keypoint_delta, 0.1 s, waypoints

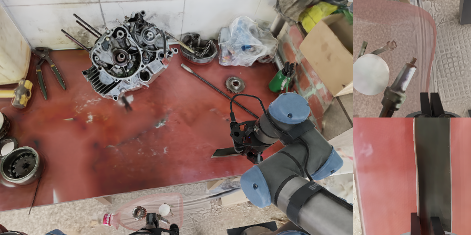R 293 740 259, 0 100 0, -11 0 99, 10. L 7 844 21, 21 95 23, 9 22 -97, 3. Camera 795, 7 89 46, 100 -8 0

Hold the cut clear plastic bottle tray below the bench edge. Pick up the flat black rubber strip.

R500500501500500509501500490 L501435494498500504499502495
